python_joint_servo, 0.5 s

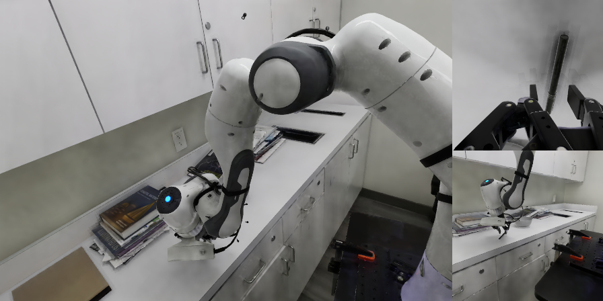R joints -1 49 2 -105 -62 150 120, 633 -25 31, 17 -40 -90, 90 43 -2, 40. Camera 174 423 685, 50 -74 -45, -86 -49 -15
arm.servo_j([-0.013, 0.849, 0.042, -1.836, -1.086, 2.614, 2.094])
arm.gripper.move(0.040)

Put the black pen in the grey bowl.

arm.servo_j([-0.023, 0.892, 0.041, -1.801, -1.091, 2.648, 2.092])
